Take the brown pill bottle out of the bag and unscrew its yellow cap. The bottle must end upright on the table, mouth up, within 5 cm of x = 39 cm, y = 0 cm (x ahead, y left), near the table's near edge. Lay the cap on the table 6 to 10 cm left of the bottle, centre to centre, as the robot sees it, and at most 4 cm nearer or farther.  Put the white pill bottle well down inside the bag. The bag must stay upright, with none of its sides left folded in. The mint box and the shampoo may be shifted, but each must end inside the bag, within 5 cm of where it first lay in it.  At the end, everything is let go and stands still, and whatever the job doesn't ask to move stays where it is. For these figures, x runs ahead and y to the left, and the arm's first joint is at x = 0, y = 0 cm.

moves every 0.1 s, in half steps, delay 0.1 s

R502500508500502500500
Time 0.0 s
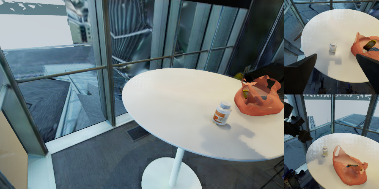C529 R614536337458564564584501555086

R504500528498510501500
R511504555494520500500
R520508584491530499500
R530516606489538499500
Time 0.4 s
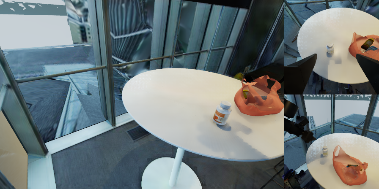C529 R615537345463567565588502547086

R541526621489544499500
R553538632489548499500
R565548635489550499500
R575560630489550499500
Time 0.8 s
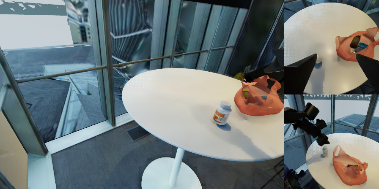C529 R623542366482571568597504522086

R581568621489548499500
R583570606491546499500
R581568588493542498500
R572562570495534497500
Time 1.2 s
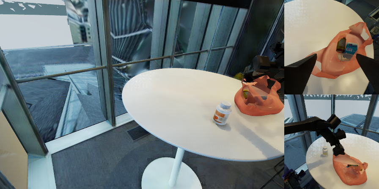C529 R641558393508577563599503484086

R555546550498526499500
R534528527499514498500
R514508510
hold
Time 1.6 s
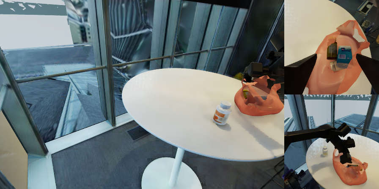C529 R651566401519578559595501469086

hold
hold
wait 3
R500510506501500498474
R503522510501500496474
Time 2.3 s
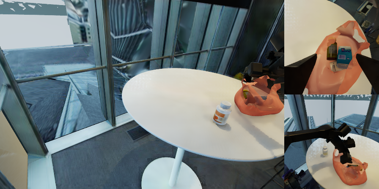C529 R651567401519578560595501469079

R504528511502500493488
R504528511501498491509
R504528511501498491500
R504528511501498491500
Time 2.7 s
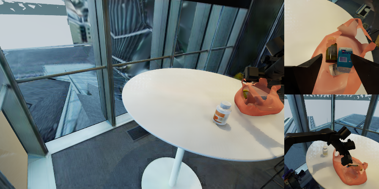C529 R651572404522576561595497470060

R502530512502498493500
R503528510500500494500
R502524512500498494500
R501524516498498494500
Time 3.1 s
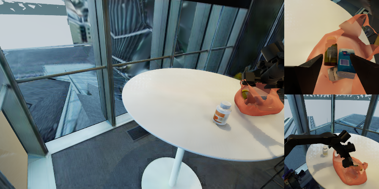C529 R652577406525574562595492471058

R501526518498496494500
R503526516498498494500
R503524516499498496500
R503524518497498497500
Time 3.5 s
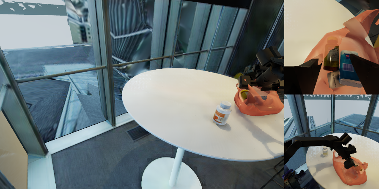C529 R652582409527574562595488473058

R501524518499496496500
R503524516498496494500
R504522513
R504518511
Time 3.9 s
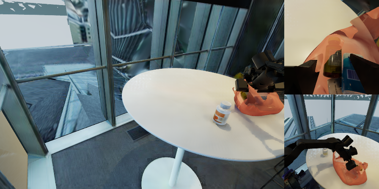C529 R652587412527574562596485475058

R504518511
R504516511499500498500
R501518510
R503512510
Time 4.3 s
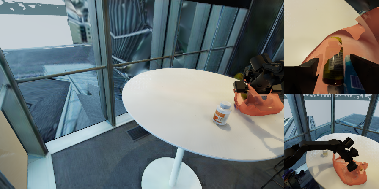C529 R653590414528574561596485475058

R504514507
R504510505499498498500
R504510505
R502510506
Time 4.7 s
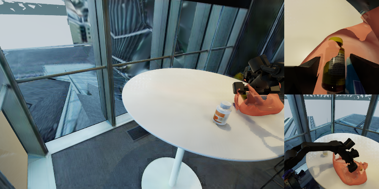C529 R654592416528574561596483476058

R502510506
R504508505
R502508506
R501508504
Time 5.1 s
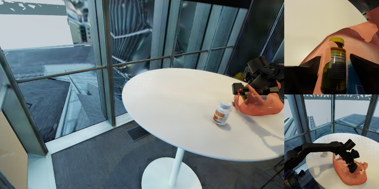C529 R654594417528574561596483476058

R501508504498500499500
R501510504
R502508506
R504510505
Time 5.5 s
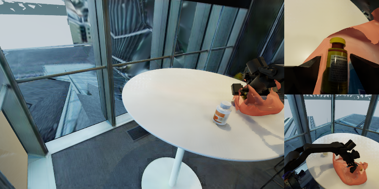C529 R654595418529574561596483476058

R504508505
R501506502
R500506500
R502506499
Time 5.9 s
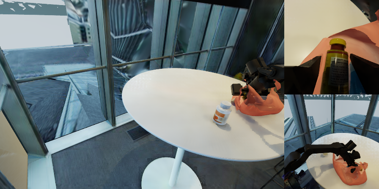C529 R655595419529574561596483476058

R502506499
R500504500
R499504498
R502504499
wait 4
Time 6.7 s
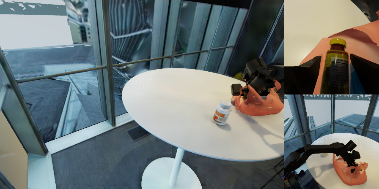C529 R655596419529574561596482476058

hold
R500502500499500498495
R500502500500500500495
R499502498500500500490
R498498501502500499490
R498500501500500500495
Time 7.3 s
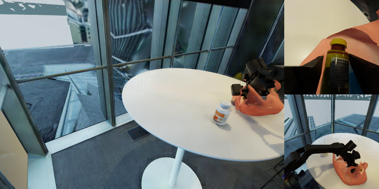C529 R655596419529574561595482476050

R498500499500500500490
R500500500500500500495
R500498500500500500495
R500500500500500500495
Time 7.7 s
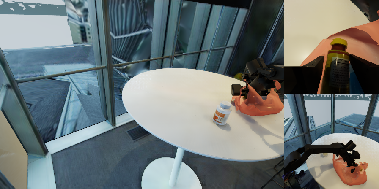C529 R655596419529574561595482476048

R500500500500500500505
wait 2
R501476498502500501500
R501454498506498500500
R503434495511500501500
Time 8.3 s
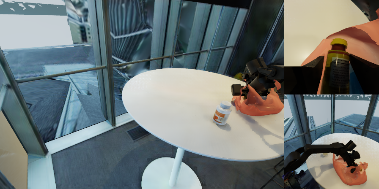C529 R655596419529574561595482477048

R501414498513500502500
R500400494517502507500
R501388489521504512500
R500382485522506518500
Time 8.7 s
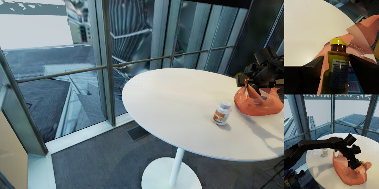C529 R655579417527569567596487475048

R498380486524508522500
R500426492514506512500
R501470498506502505500
R500496500
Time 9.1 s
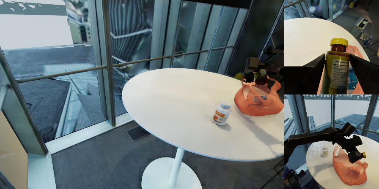C529 R655561416523564573595501469048

R500496500
R500492500
R500492500
R500492500
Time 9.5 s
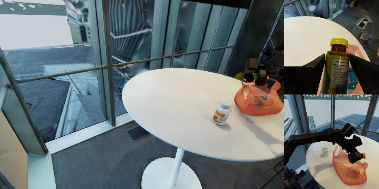C529 R655562416523564573595501470048

R500496500
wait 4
R498498499
R491500490500498500500
R485498479498494501500
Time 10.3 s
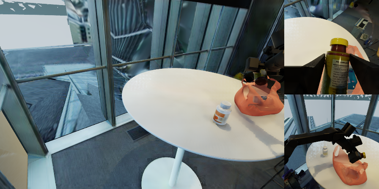C529 R655561415523564573595501470048

R477498467496490499500
R474496456496488499500
R469500447496488501500
R468506437496486501500
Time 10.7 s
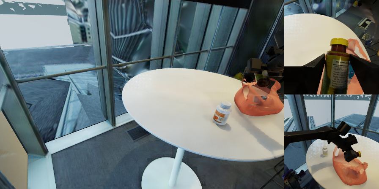C529 R651560409519565573597500475048

R468508428494484502500
R470514421494484500500
R470518417494484500500
R474522414494484500500
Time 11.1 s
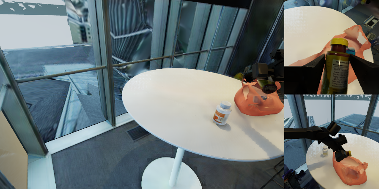C529 R644562393510569572599501486048

R477524413494484502500
R482528415496484501500
R485530423496486499500
R487530431496488499500
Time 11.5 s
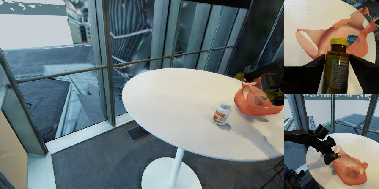C529 R640567376501571570600501497048

R493526442496490501500
R495520458498492501500
R497512476
R499506490
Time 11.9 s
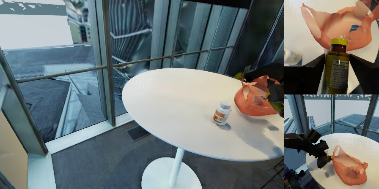C529 R638571365497573569600501503048

hold
hold
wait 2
R473534487493484498500
R416606453481450493500
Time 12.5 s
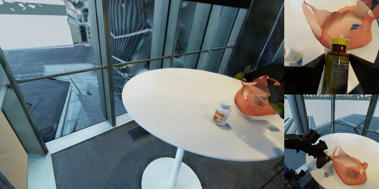C529 R637572364496573569600501505048

R377660412472422492500
R399636410477432494500
R456562453491468499500
R491512490
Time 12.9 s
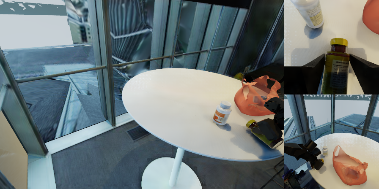C529 R620596350474582551590501544048

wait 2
R501504498
hold
R502504499498502499515
R500506500498500501515
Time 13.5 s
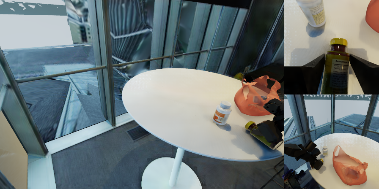C529 R619597349473582551589501546050

R501506498486504494510
R501504496471506488500
R501500498464508486500
R501500498465508488500
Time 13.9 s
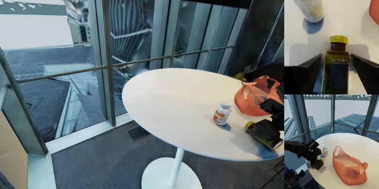C529 R619598348478588543590501543061

R503500495465508488500
R503500495464508486500
R501500496464508486500
R501500496464508486500
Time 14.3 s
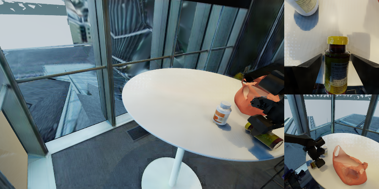C529 R620598347490598517593503537061

R501500496464508486500
R501498496465508488500
R501498496465508488500
R503498495464508486500
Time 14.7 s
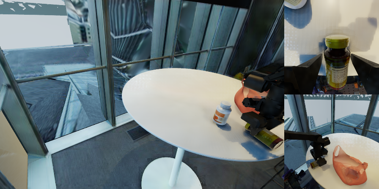C529 R620598346500600493595502531061

R501498498479506492500
R502498499493502498500
hold
hold
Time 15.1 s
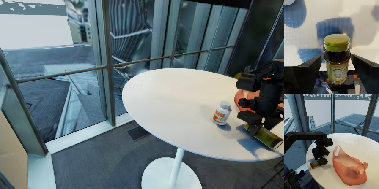C529 R620598346505598480596501528061

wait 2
R499500502500500500495
R498500501500500500495
R500500500500500500490
R502500499500500500490
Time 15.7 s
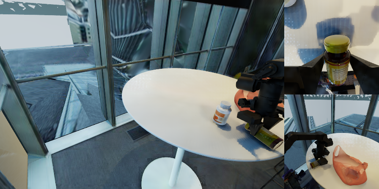C529 R620598346504598480596501528052

R500498500500500500490
R500500500500500500490
R499500502500500500495
R500500500500500500495
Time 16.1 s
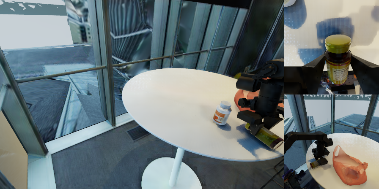C529 R620598346504598480596501528048

R500498500500500500495
R500500500500500500505
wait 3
R501488502516500505500
R499478502530498510500
R495472504537498512500
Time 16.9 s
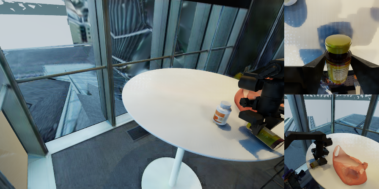C529 R620598346503598482596502528047

R494474500536496510500
R494474500536496510500
R494476502537494512500
R494478500535494512500
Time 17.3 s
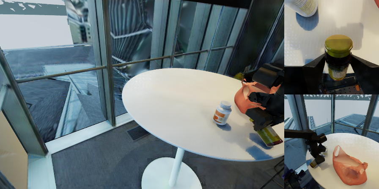C529 R619592346496600509595501531047

R491482499535492512500
R489484497535492512500
R489484499536492514500
R491486499536492514500
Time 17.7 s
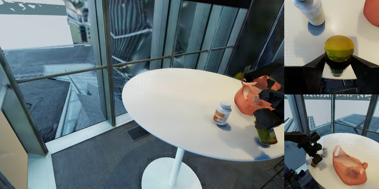C529 R617589346486594532593501536047

R489486497536490514500
R489488497536490514500
R489488497534492515500
R491490497534492517500
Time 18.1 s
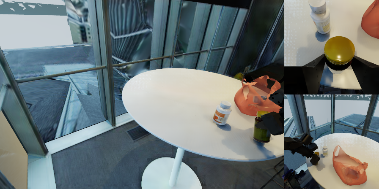C529 R615586346473579555590501543047

R491492497532492515500
R493494498520494511500
R495496497520494511500
R493496496527494515500
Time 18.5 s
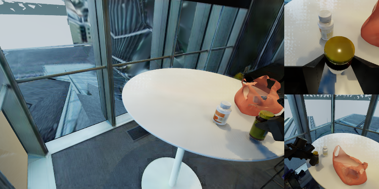C529 R613584346464564567588501547047

R495498497520496511500
R495498497520496511500
R495500497527494515500
R495504497531494518500
